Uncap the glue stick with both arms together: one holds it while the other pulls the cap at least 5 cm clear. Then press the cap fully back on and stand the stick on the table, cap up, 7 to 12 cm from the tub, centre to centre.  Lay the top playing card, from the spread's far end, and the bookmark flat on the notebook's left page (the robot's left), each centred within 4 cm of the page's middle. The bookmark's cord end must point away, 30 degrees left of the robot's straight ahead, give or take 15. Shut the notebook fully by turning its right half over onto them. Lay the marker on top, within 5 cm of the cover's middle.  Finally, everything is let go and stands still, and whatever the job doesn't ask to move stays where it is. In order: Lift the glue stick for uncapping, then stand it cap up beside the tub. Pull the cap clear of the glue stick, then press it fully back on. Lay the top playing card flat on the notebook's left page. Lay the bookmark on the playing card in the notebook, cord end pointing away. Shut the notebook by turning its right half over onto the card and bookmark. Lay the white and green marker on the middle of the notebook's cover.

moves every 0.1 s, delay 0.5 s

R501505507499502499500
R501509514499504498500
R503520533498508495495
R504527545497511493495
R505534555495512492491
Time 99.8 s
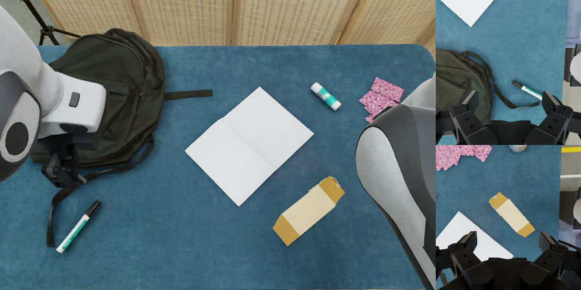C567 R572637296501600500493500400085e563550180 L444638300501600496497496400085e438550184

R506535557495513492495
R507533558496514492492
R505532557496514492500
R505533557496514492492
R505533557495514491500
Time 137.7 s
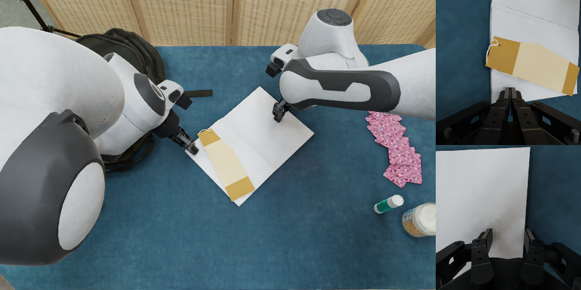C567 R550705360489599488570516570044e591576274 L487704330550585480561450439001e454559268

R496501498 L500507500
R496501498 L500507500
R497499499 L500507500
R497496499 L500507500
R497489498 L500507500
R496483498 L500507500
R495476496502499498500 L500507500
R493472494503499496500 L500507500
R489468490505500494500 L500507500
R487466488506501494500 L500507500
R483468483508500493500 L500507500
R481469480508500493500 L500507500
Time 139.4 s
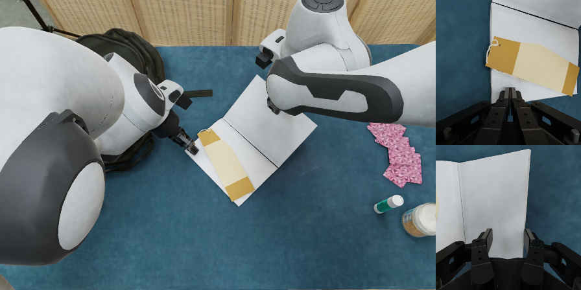C567 R545684355499600498570502571044e582560261 L487704330550584480561450439001e454560268

R482495481505500496500 L500507500
R488498487503500498500 L500507500
R492500491502500498500 L500507500
R496502496 L500507500
R498502498 L500507500
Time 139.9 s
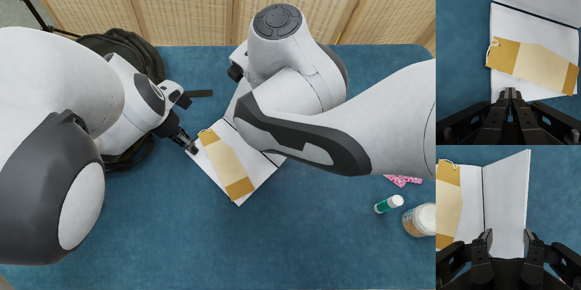C567 R533671343513598513569482570044e567548244 L487704330550584480561450439001e454560268

R500502499 L500507500
R500502499 L500507500
R500502499 L500507500
R499502499 L500507500
R499502499 L500507500
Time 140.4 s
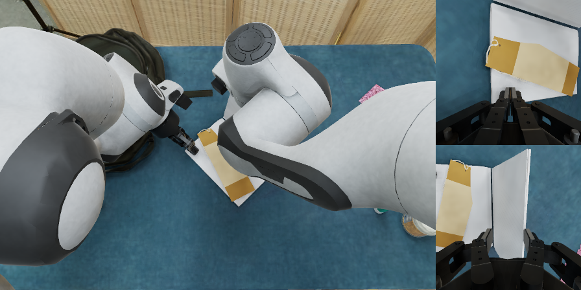C567 R528669338517597517568476569044e561546238 L487704330550584480561450439001e454560268

R499502499 L500507500
R499502499 L500503500
R499502499 L500499500
R496502496503500497500 L496488500
R494503494507500494500 L491477499
R490503490510500490500 L476464496
R489503489512500489500 L464461493499499501499
R488504489513500487500 L454471483497499506514
R488505488513500487500 L453480475496500511500
R487506488512501488500 L453494463495500518510
R488506489511501489500 L450500459495499522500
R490504490508500492500 L449504455494499524507
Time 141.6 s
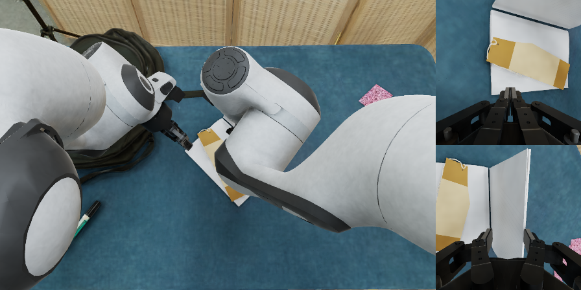C567 R526669336527592527565462566044e559546236 L481694331549585481562451439001e450555261

R491501491506500495500 L449504456494500523509
R494499494503501497500 L448503458494500524516
R494499497503500498500 L448503458495499524509
R489507494500500501500 L449502458495499523515
R486515490498500503500 L451501460495500522508
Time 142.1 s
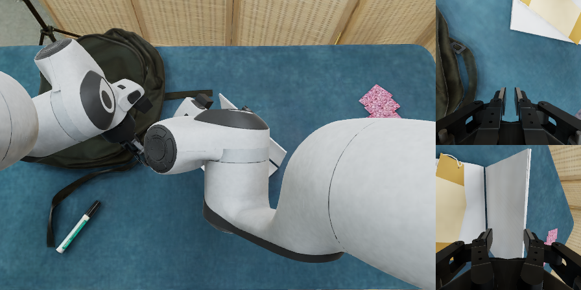C567 R519671329545576546553436555044e556546237 L456688315526593474574464444014e443547246

R482523485497500503500 L463501471496500516509
R481525485497500503500 L476501481498500511500
R482528487498500503500 L489500492499500505500
R484530489498500504500 L496499496
R488528493498500504500
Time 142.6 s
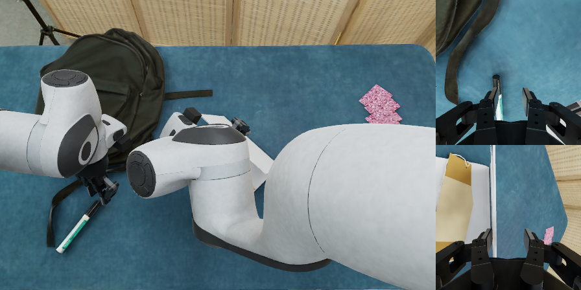C567 R516672326548573549551432552044e555547239 L433690295491593464584488447033e439544236

R490525495497500503500
R492519499498500503500
R493517499
R495511500
R495508500
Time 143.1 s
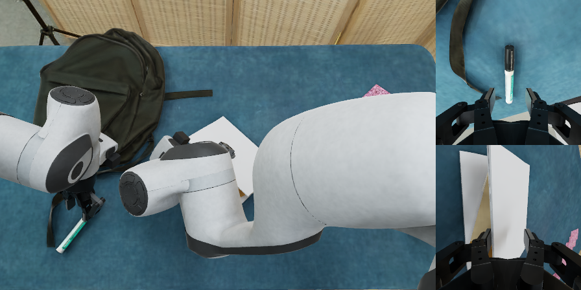C567 R507689316543579543555439557044e556553253 L422691285475588460585500447042e437544234

R495503500
R495501499
R494498498
R492498496
R494498498
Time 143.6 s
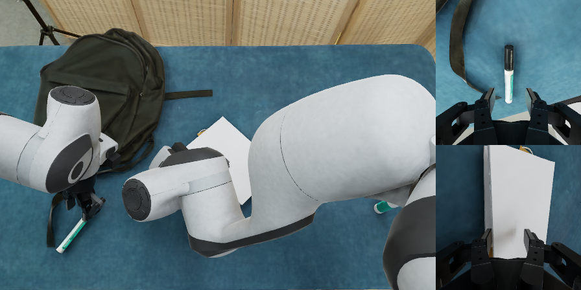C567 R505698313540582540557443559044e556559262 L422690285475588460585500447042e437544233

R497498501
R500499503
R500499502
hold
R499499501
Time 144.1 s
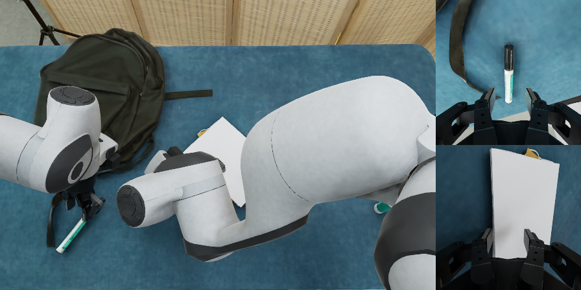C567 R502699311540582541557443559044e554559262 L422690285475588460585500447042e437544233

R499499501
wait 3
R500493500 L498506499
R500486500 L496511497
R508474502499501502500 L493524493500500500495
R516467502497502503500 L492531491501500500495
R535468506495503506507 L492529491
R545473507494504508507 L494522493
R555480507492504510512 L496512496
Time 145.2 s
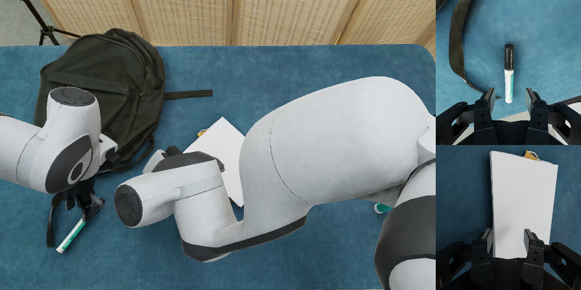C567 R502697311540582541557443558044e555558260 L422691285475588460585500447042e437544235

R556481508492504511507 L497508498
R554480508492505511512 L498504500500500500463
R555481508492505511506 L499501501500500500463
R554483508491505511511 L499500501500500500466
R555482510492505511506 L499500501500501500476
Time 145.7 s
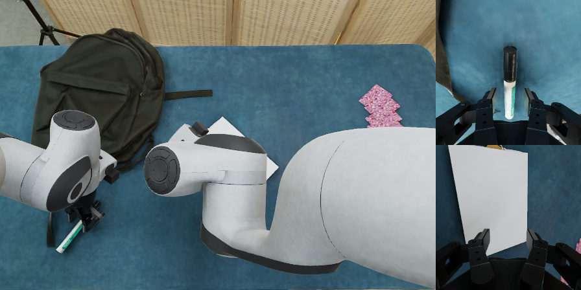C567 R513683314536587534564451559051e557547240 L419703281475588460585500447037e438546244

R555481509491505511513 L499501501500500500485
R554480510491505511508 L500501501500500500485
R550482510492504510512 L500501501500500500485
R546485510493504509505
R531490506495503507506
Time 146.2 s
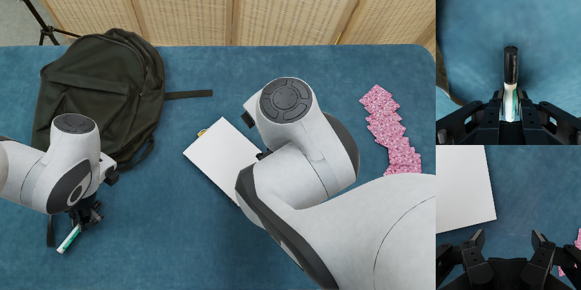C567 R546673321519597516578475557067e553544219 L418704280475588460585500447015e438547246

R519493504497502505500
R505498501
hold
hold
hold
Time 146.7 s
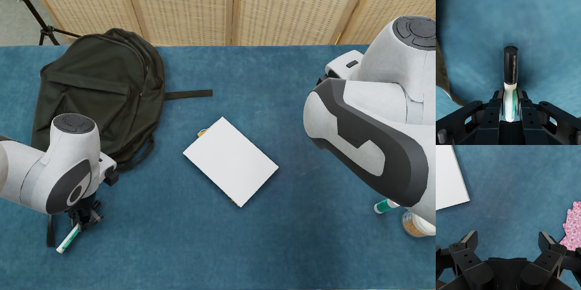C567 R572664326503600502586497551083e560543221 L418704280475588460585500447015e438547246

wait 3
L500494502
L500488503
L503473506
L506463508
L521466514499501500490
L533475517499502500490
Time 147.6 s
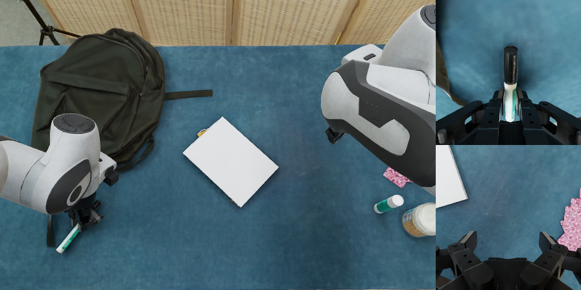C567 R575663327499600500586501550085e561543223 L418704280475588460585500447015e438547246

L551490520499503500490
L557496523499503500490
L559500524499503500490
L558499525499503501490
L558498524499503500490
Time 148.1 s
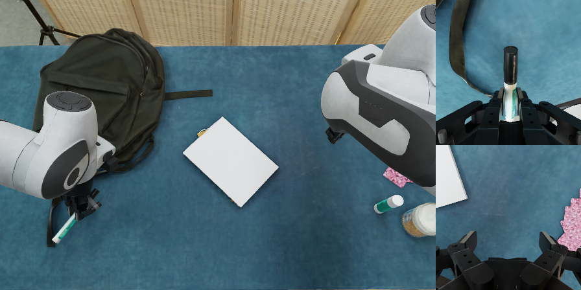C567 R575663327499600500586501550085e561543223 L423691285475589461584500446015e438544234

L559497524499504500490
L558498525499503500490
L558498525500503501490
L558498525500503501490
L558498524499503501490
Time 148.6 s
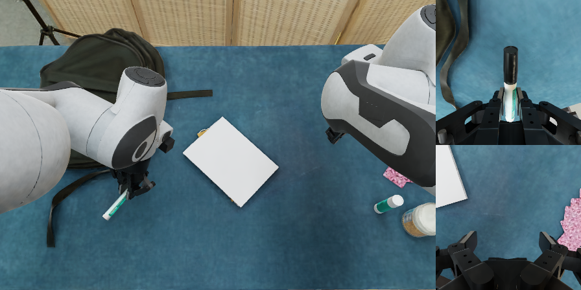C567 R575663327499600500586501550085e561543223 L452689298472589463580500440015e447546243

L559498524499503500490
L558497526499503500490
L551501522499503501490
L545506519499503501490
L529517512
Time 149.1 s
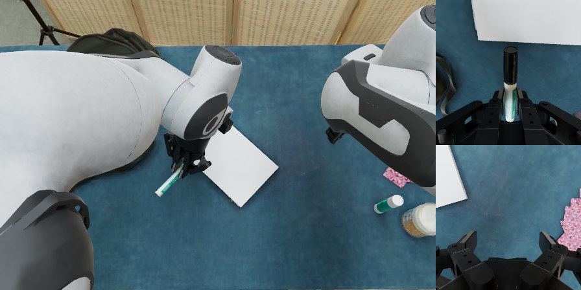C567 R575663327499600500586501550085e561543223 L483689312469589465576500435015e459553255

L515523508
L503523502
L501519502
L500509501
L500503501
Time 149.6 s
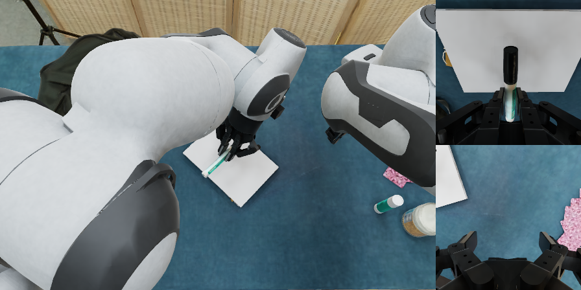C567 R575663327499600500586500550085e561543223 L509692323468588466572500430015e471564266

hold
hold
hold
hold
L500500500500500500527
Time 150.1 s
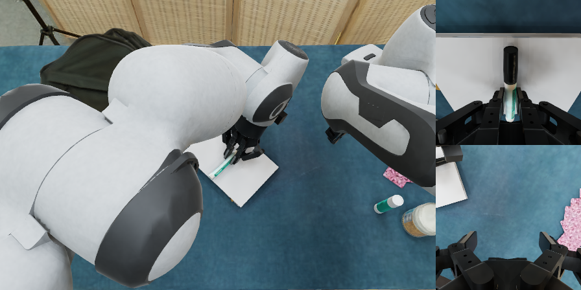C567 R575663327499600500586500550085e561543223 L511701324467588466572500430015e475570270

L500500500500500500527
L500498500500500500527
L500495500500500500518
L499483499500500500509
L497474499
L485464498502500498506
L475463497504500496506
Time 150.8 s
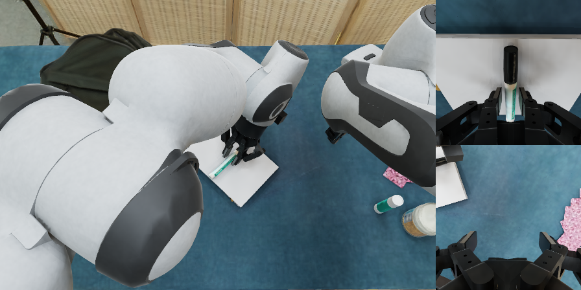C567 R575663327499600500586500550085e561543223 L511701324467588466572500430024e475571271

L457466494506500493517
L449469494508500491512
L443473494509500490521
L443472494509500490512
L449473494508501491520
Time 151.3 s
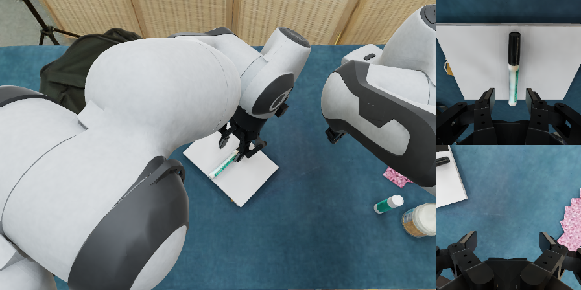C567 R575663327499600500586500550085e561543223 L509690325469589468572500430046e470564265

L454475494508501491511
L468484495506500494513
L479490496503500496505
L494497497
hold
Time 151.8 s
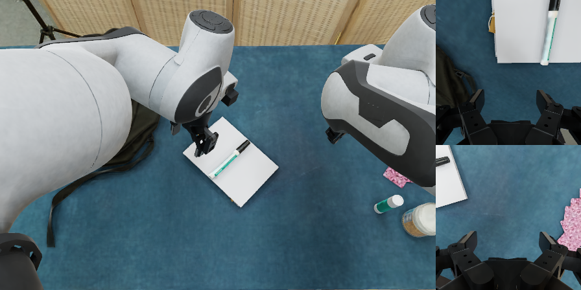C567 R575663327499600500586500550085e561543223 L482674323483597483572500430071e452547244

hold
hold
hold
hold
hold
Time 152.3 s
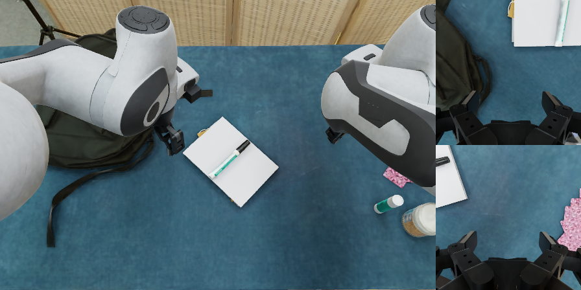C567 R575663327499600500586500550085e561543223 L469668322490599490572500430085e444543231

hold
hold
hold
hold
hold
hold
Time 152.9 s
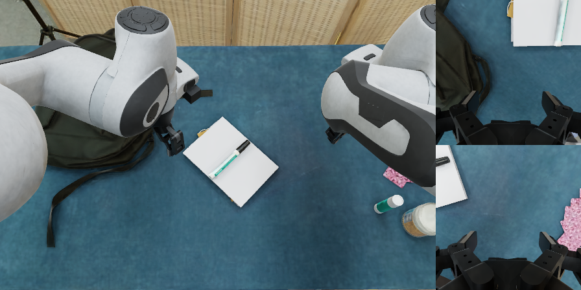C567 R575663327499600500586500550085e561543223 L470668322490599490571500430085e443543231

hold
hold
hold
hold
hold
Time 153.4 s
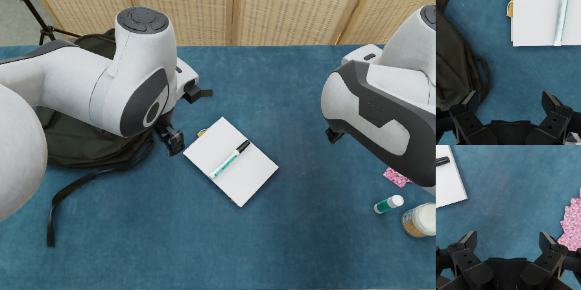C567 R575663327499600500586500550085e561543223 L470668322490599490571500430085e443543231

hold
hold
hold
hold
hold
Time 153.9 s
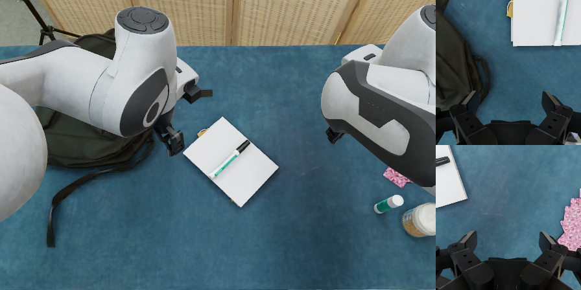C567 R575663327499600500586500550085e561543223 L470668322490599490571500430085e443543231

done
